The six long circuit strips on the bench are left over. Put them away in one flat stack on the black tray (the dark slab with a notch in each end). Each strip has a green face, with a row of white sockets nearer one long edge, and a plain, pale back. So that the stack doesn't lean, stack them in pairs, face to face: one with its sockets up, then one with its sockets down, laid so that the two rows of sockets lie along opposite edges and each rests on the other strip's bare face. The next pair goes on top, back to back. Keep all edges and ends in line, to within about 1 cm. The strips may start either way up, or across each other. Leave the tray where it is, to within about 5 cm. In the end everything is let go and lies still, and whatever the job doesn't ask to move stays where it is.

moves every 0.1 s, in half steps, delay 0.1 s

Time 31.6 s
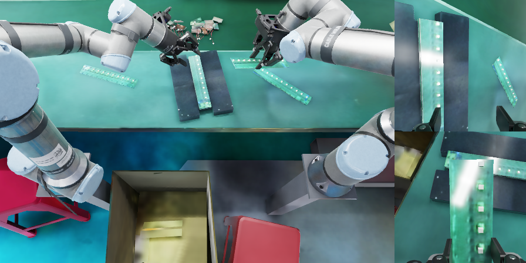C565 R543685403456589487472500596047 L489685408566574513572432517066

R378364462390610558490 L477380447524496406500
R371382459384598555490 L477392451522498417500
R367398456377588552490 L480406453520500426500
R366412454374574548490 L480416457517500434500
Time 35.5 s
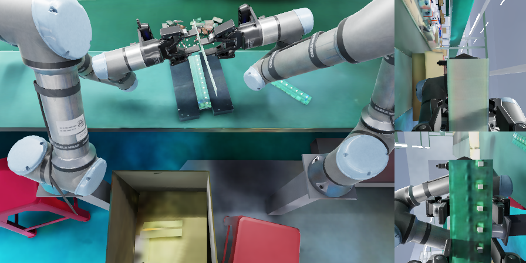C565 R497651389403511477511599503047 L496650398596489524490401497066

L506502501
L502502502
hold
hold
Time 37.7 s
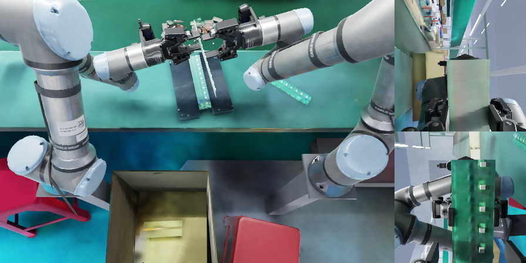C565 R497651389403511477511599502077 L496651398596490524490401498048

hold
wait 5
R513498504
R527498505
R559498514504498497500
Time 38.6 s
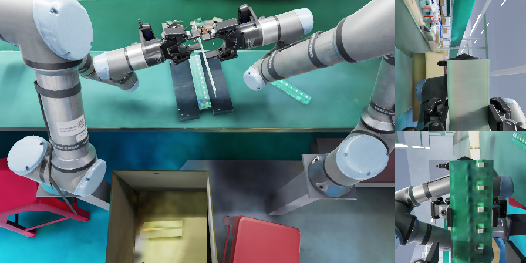C565 R497651390403511477511599502077 L496651398596489524490401498048

R591498519505498495500
R616514527512498486500 L498504502499500504490
R633528530518496477500 L499508504499500506490
R631554532528494463500 L492524512496500521490
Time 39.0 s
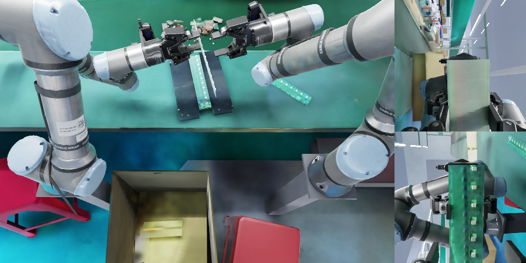C565 R506651392404514477514599504077 L496651398596490524490401498048

R605554522524494465500 L492522510495500519490
R605576520533492456500 L487534517493500530490
R613602521541486442500 L477550522491500542490
R626628527550482426500 L471566529488502557490
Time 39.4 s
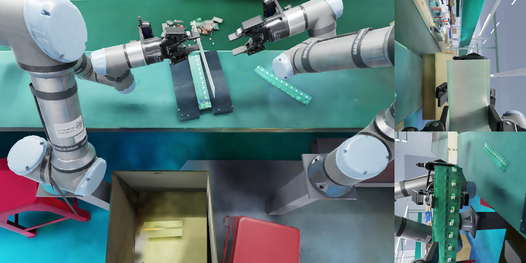C565 R520658396408531478528595516077 L496653399597499525499400500048

R643650530556474413500 L463582535484502570490
R658664532561468404500 L458594538481502580490
R666668532560460398500 L450612541478502593490
R673670535557456395500 L443626546476504606490
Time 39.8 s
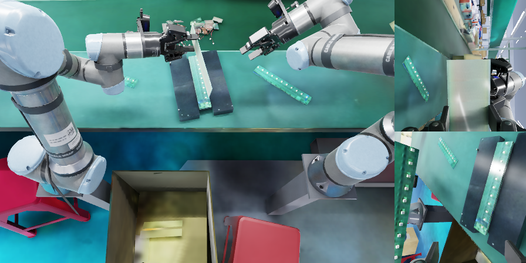C565 R535675401426564482555574538077 L493661404594523524523403505048

R671668537553452393500 L432646552471504625490
R672666541548450392500 L422660556468508642490
R665658540540454402500 L411674558462508657490
R657652542533458411500 L401682560460510667490
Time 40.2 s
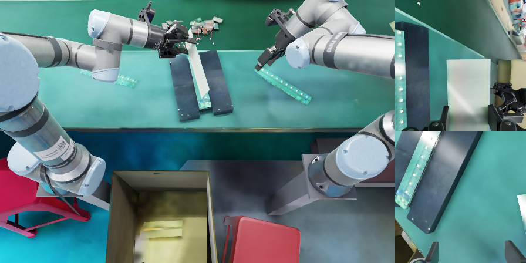C565 R555696405464593490570534563077 L488674411579558521556418514048

R638634535523468431500 L400670556459512663490
R619616530516476451500 L403654549461512653490
R587584522509486470500 L421614538470512619490
R561560514505492483500 L444576526480510585490
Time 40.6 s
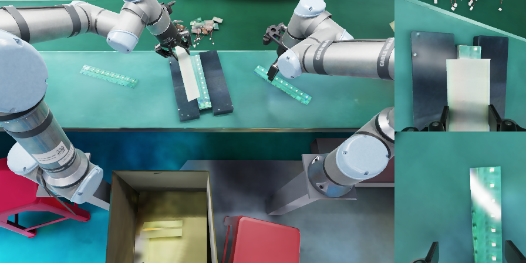C565 R572713410495600498566505575077 L478695419530595507593469521048

R538538508503496491500 L466544516488506551490
R523522504 L481526509493502530490
R513512502 L491514506496502515490
R506506501 L496508503497500509490
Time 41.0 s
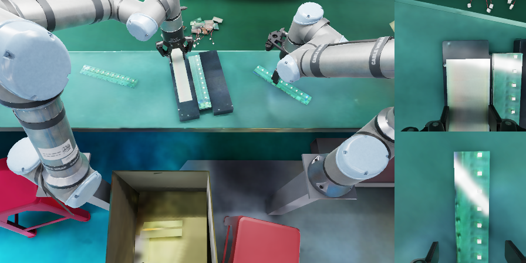C565 R578719411500600500564500577077 L473701421503600500598497519048

R504504499 L498506500
L498504500
hold
hold
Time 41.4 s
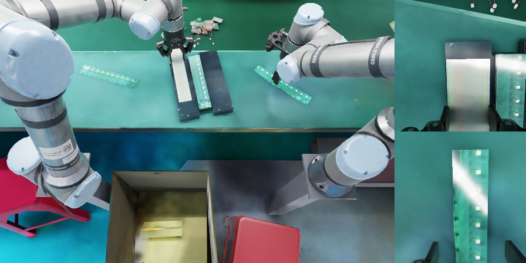C565 R578719411500600500564500577077 L472702422500600499598500519048

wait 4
R500504500 L508504501
R500510500 L517506503
R500526502 L542520509
R502540502 L567530513
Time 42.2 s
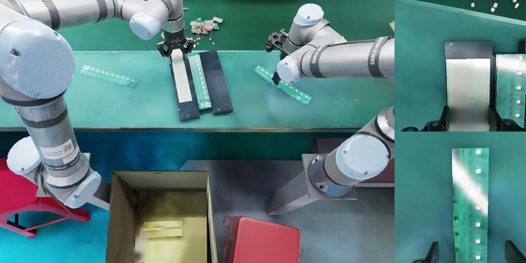C565 R578720411500600500564500577077 L473703422500600499598500519048

R502546502 L590544517
R502546502 L605554520
R502536502 L594562518
R502526500 L580564515
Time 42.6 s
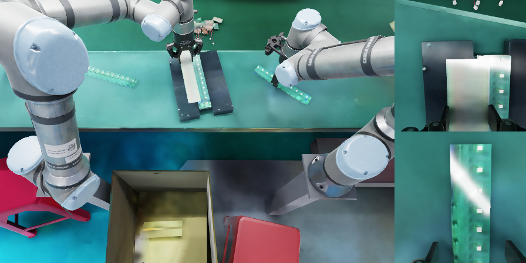C565 R578725411500600500564500577077 L482707424500600499598500519048

R500516500 L555558511
R500510500 L536550506
R500506500 L519536503
L511526502
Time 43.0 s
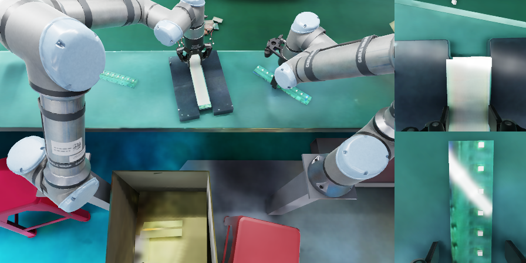C565 R579727411500600500564500577077 L490714425500600499598500519048

L506516501
L504508499
L502504500
hold
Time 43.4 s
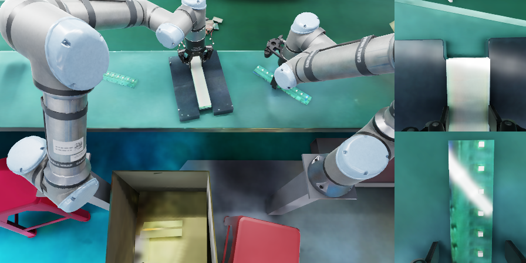C565 R579728411500600500564500577077 L491717425500600499598500519048

hold
hold
R500498500500500500466 L500500500500500498529
R500498500500500500466 L500500500500500498529
R500498500500500500466 L500500500500500500529
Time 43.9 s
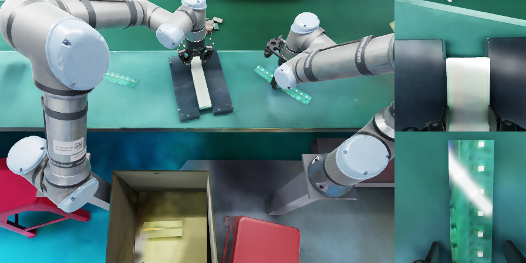C565 R579728412500600500564500577077 L491717425500600499598500519048

L498500500500500500529
R500498500500500500480 L498500500500500500524
R500498500500500500494 L498500500500500500509
R500494500
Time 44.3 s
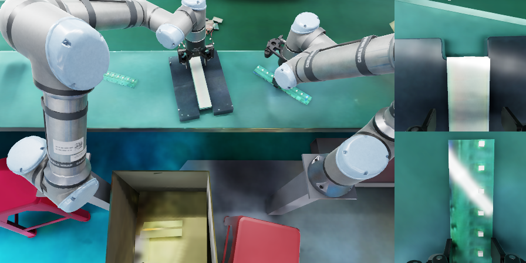C565 R579727411500600500564500577047 L491717425501600499598500519077

hold
R498496502
R498496502
hold
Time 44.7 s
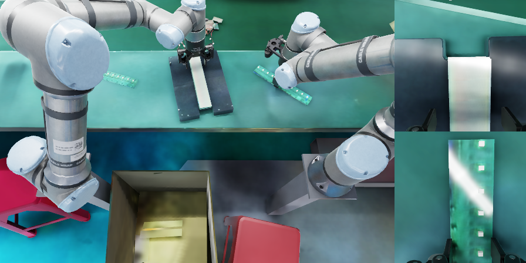C565 R579727411501600499564500577047 L491717425501600499598500519076

hold
R498492502502500500460 L500490500
R498488502 L500484500
R498468500 L492464499500498500500
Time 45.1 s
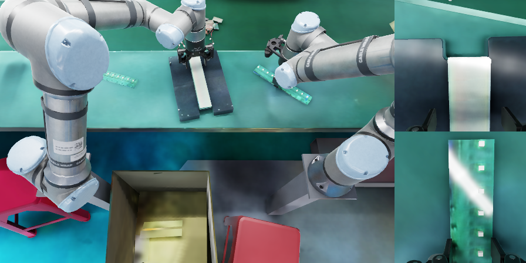C565 R579727411501600500564500577047 L491717425501600499598500519076

R498450500 L482448501500494500500
R496424501 L449440499500484500500
R492404501500502500490 L416438498500472500500
R472402503500508500490 L369456494500456500500
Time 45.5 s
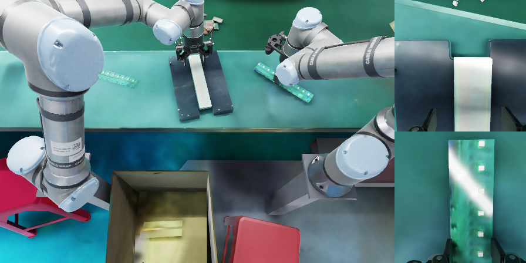C565 R579721411501600500564499577047 L488712425501600499598499522076

R452404502500514500490 L330474493500444500500
R416422504500526500490 L302492492500434500500
R385438506500534500490 L285504490500428500500
R359456508500542500490 L275510488500424502500
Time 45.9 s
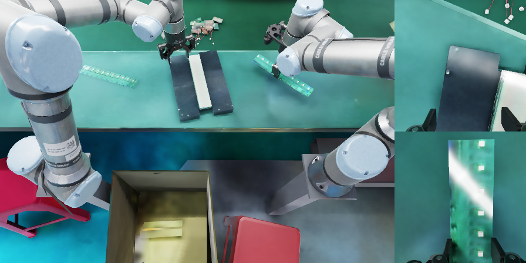C565 R573710412501600500568499573047 L470707425501600500591499542076

R343466509500546500490 L270514487500424502500
R333476509498550500490 L266516488500422502500
R327480510498550498490 L266516488500422500500
R323482508498552498490 L266518488500422500500
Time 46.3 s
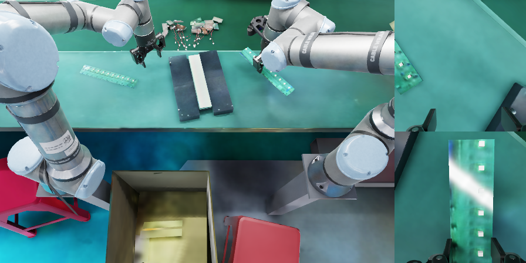C565 R555705413501600500580499559047 L442709424500600500573500568076

R323482508500552498490 L268520487500424500500
R323482508500552498490 L281528487500432500500
R325484508500550500490 L293536487500438500500
R341486507500546500490 L326546490500454500500
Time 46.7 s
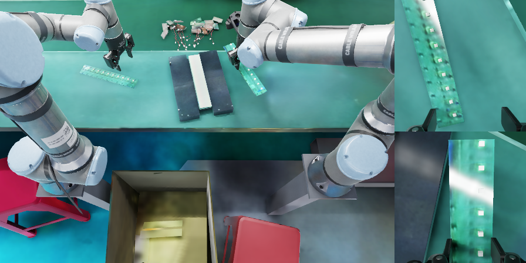C565 R534703414501600499591499541047 L414711423500600500548500588076

R357488506500542500490 L356552490500466500500
R391492505500532500490 L397546493500478500500
R419494504500524500490 L430538496500488500500
R449498501500514500490 L459528495498494500500
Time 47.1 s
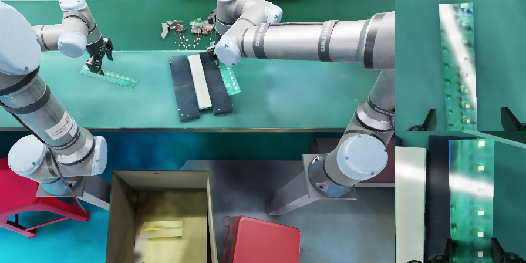C565 R518701415501600499597499525047 L397716422500600501534499594076

R470500501500508500490 L477518498
R484502499 L489512498
R492502499 L494508499
R496502499 L498506498
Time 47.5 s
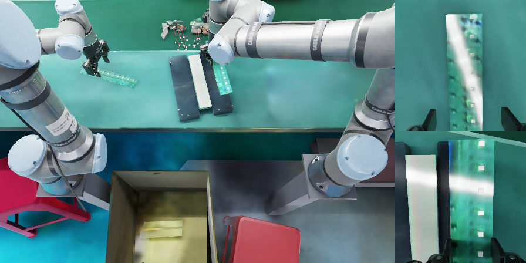C565 R512700416501600499598499520047 L392718422500600500532500595076

L498504498
L500504498
hold
hold
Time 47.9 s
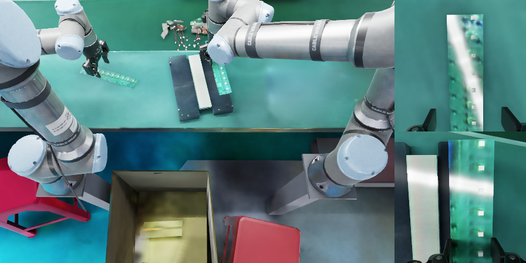C565 R512700416501600499598499519047 L392719421500600500532500595076

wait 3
R494504499 L500504500
R487506498 L500510500
R460520491 L498524500
R435530487500500498490 L498538500
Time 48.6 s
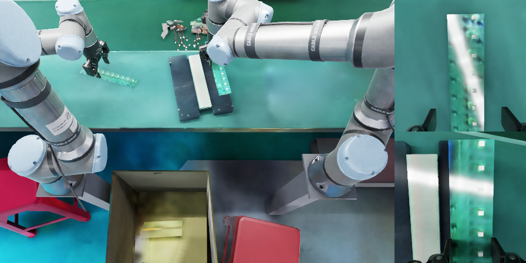C565 R511701415501600499598499519047 L392720421500600500532500595076

R411544481 L498544500
R397554477 L498546500
R407560480 L498536500
R422564483 L498526500
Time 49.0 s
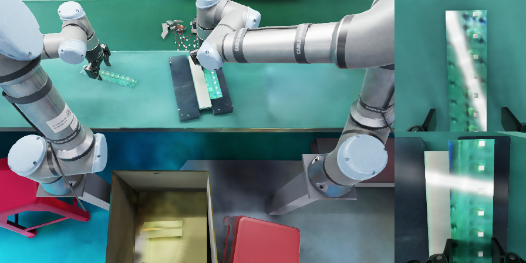C565 R502706413502600499598499519047 L392725421500600500532500595076

R447558489 L498516500
R469550495 L500508500
R484536499 L500504500
R492524499
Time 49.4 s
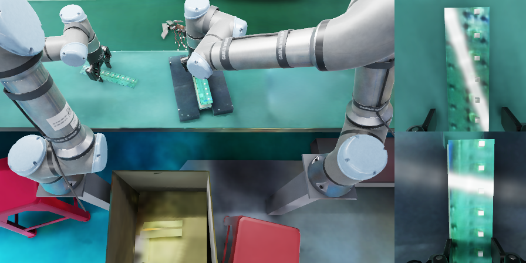C565 R495713412502600499598498519047 L392727421500600500532500595076

R496516501
R500510500
R500506500
hold
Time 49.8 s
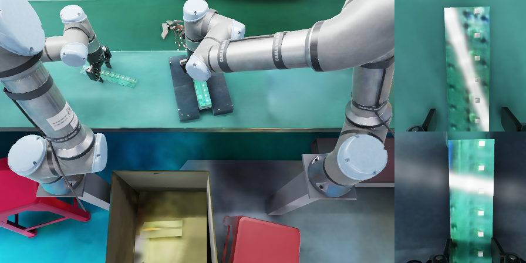C565 R494715412502600499598499519047 L392727421500600500532500595076

hold
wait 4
R502500500500502498530 L500500500500498500467
R500500500500502498530 L500500500500498500467
R500500500500500498530 L500500500500498500467
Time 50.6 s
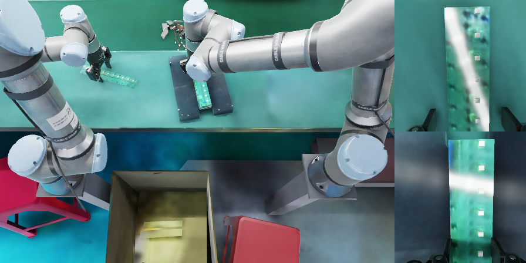C565 R494715412502600499598498519047 L392727421500600500532500595076

R500498500500500500530
R498498500500500500523 L500500500500500500481
R500498500500500500509
hold
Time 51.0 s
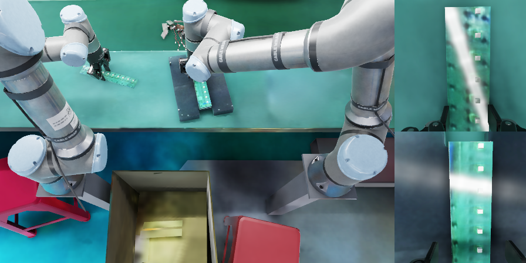C565 R494715412503600499598498519077 L392727421500600500531500595048

hold
hold
R500496500500500502491 L500494500500500500460
R500494500500500502491 L500486500
R500480500500500502491 L500460500
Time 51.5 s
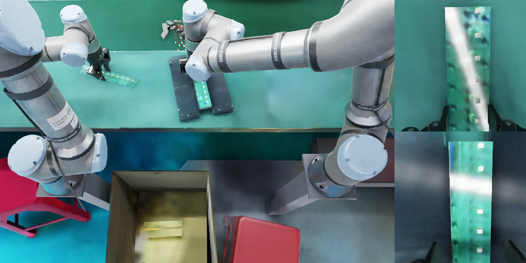C565 R494715412503600499598498519077 L392727421500600500531500595048

R500470500 L500434502
R502452500 L508400501503502495490
R502438500498500502500 L518374497505506491490
R504426497498500513500 L545358488508514478490
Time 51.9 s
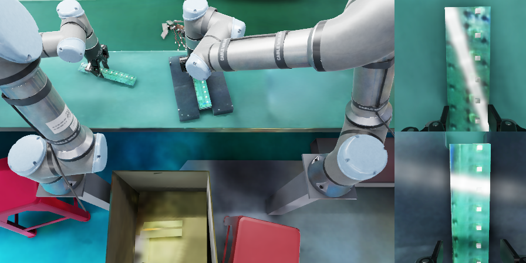C565 R494712412502600499598498519068 L392720421501600500531500595048

R505418495496500521500 L572350480512522465490
R510410490492498538500 L606350469518532450490
R516408487488498551500 L633350461524538439490
R519404482486498561500 L653352455531544432490
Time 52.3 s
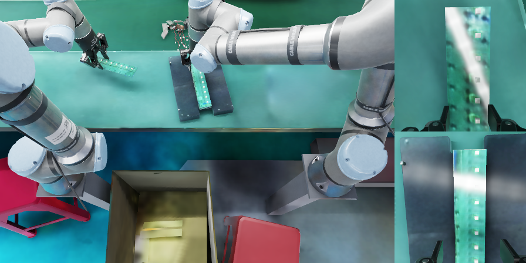C565 R494703411494600497598507519068 L400703419514599504538491592048

R523402480483498568500 L664354451536546427490
R525400479482498572500 L670356448542546424490
R525398479483496576500 L672356448546546423490
R525396479483496578500 L678364447552542424490
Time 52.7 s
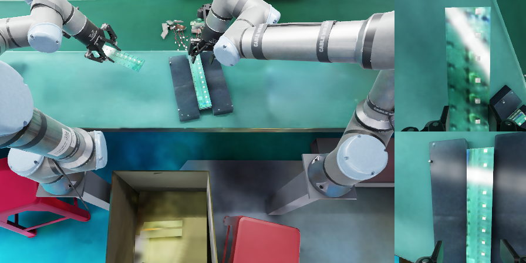C565 R497691409467594490592534518068 L419686413544589511549466581048

R527396479485498578500 L680370447554540426490
R526394477485498578500 L683388444556536427490
R528394477485498578500 L685402444557534429490
R528396477485498576500 L679420443555528434490
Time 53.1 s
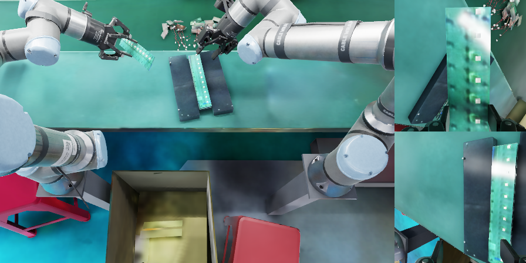C565 R499679407439578484576563515068 L441671408571567519545435561048

R529396479485498576500 L673432442554526438490
R529402479484498572500 L657444444549520445490
R524430484489498553500 L617460451538516459490
R524434484488498551500 L604466456532512464490
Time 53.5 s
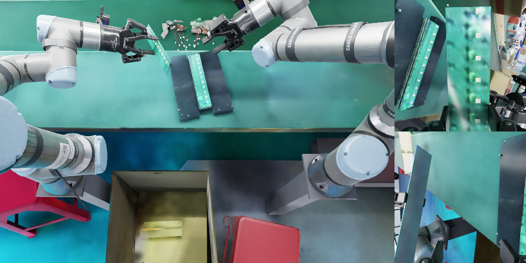C565 R502666404418554479552584511068 L461662403588542523531414540048

R518456487492498534500 L579476462524510474490
R516454489492498536500 L579476466526508473490
R513468492494498525500 L562482471519506479490
R513462492493500530500 L572480469524506476490
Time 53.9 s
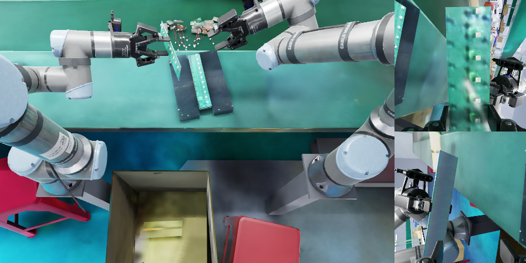C565 R504659403410537477537593508068 L472658399593527524520406528048

R514460489491500532500 L586476467527504471490
R511468492492500526500 L576480471526504473490
R512466490493500530500 L594476466531504468490
R513468492495500527500 L601474462534504464490
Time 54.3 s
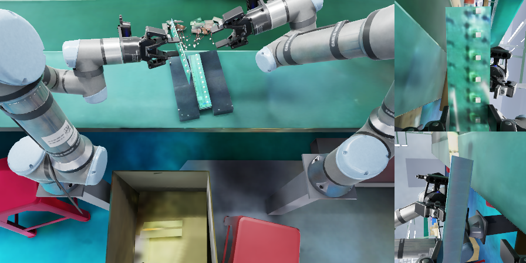C565 R505654402406525476525597505068 L481656396596515524511402518048

R511466492495500527500 L611470459538502461490
R511472494496500521500 L595474463533502466490
R507480495497498517500 L576478469525502471490
R506488497498498511500 L549486479515502481490
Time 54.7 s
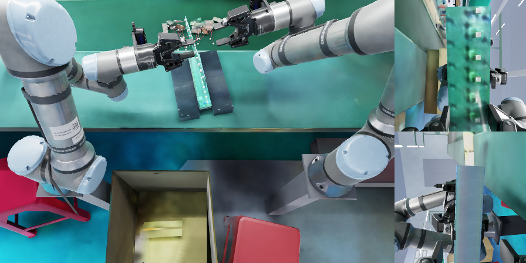C565 R507650401404514476514599503068 L493652392597498524497400503048

R504494499499500506500 L530492487508502488490
L515496493505500493490
L508498497
L504500499
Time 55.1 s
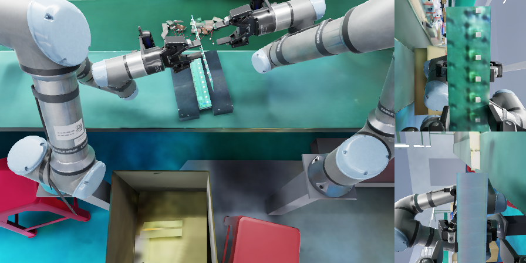C565 R507649400404511475511599503068 L497651390597491524491400498048

hold
hold
hold
hold
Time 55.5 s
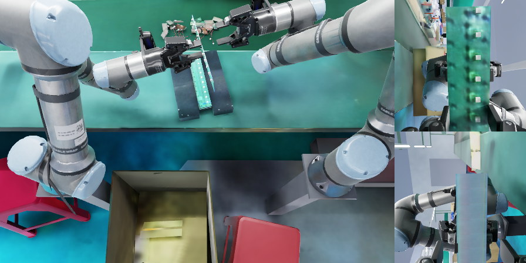C565 R507649401404511476510599503068 L498651390597490524490401497048

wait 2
R493502497
R489502496
R470504493
R451508488
R439508486
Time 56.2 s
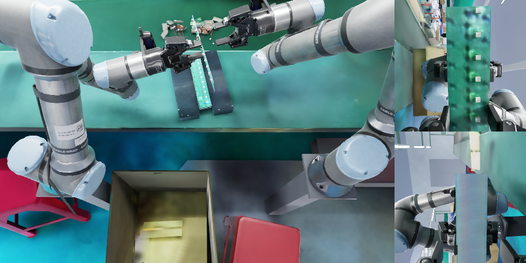C565 R506649400404511476511599503068 L498651390597490524490401497048

R431510486
R437508487
R445506487
R460504491
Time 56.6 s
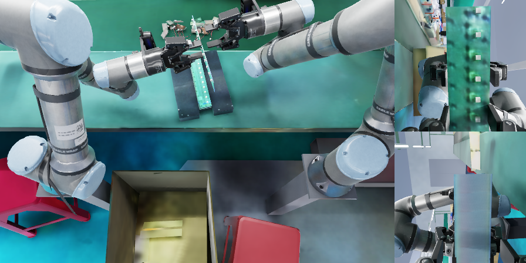C565 R498650399404511476511599503068 L498651390597490524490401498048

R472502493
R483502495
R491500495
R495500497
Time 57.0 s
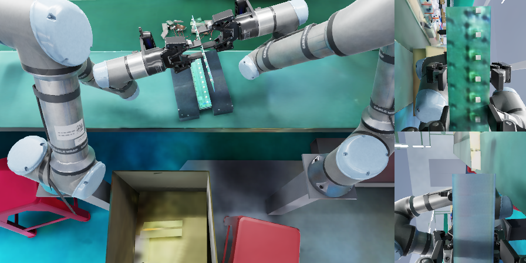C565 R495651398404511476511599503068 L498651390597490524490401497048

hold
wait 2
R500500498500500502490
R500500500500500500490
R500500500500500500490
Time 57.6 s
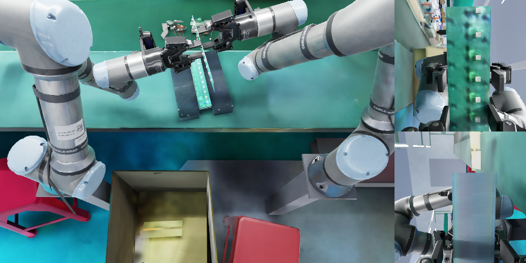C565 R494651398404511476510599503068 L498651390597490524490401497048

hold
hold
hold
hold
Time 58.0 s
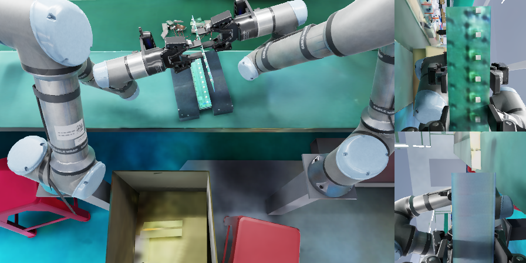C565 R494651398404511476510599502058 L498651390597490524490401497048

hold
R500500500500500502485
R500500500500500502485
R500500500500500502485
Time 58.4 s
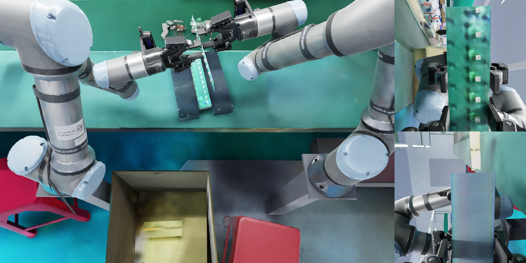C565 R494651398404511476510599503058 L498651390597490524490401497048

hold
hold
hold
hold
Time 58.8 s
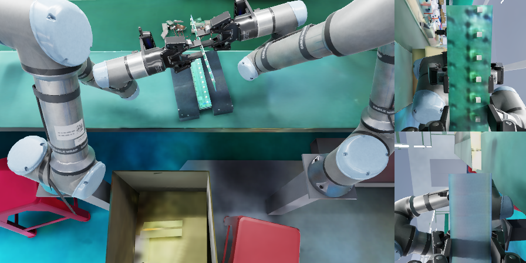C565 R494651398403510476510599503047 L498651390597489524490401497047

hold
hold
R500500500500500498460 L500502500498500500530
L500502500498500500530
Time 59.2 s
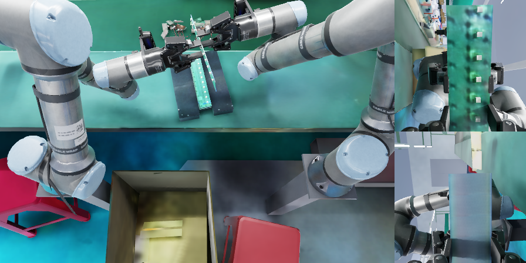C565 R494651398403510476510599503047 L498651390597490524490401497047

L500502500498500500530
L500502500498500500530
L500502498498500500524
L500502498500500500509
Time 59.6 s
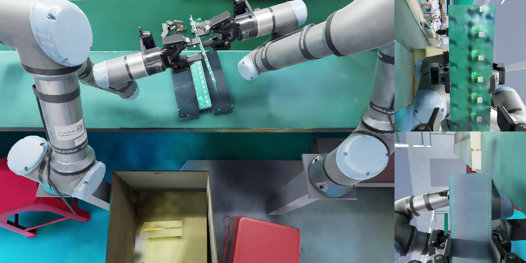C565 R494651398404511476510599503047 L498651390597490524490401498073

hold
hold
hold
hold
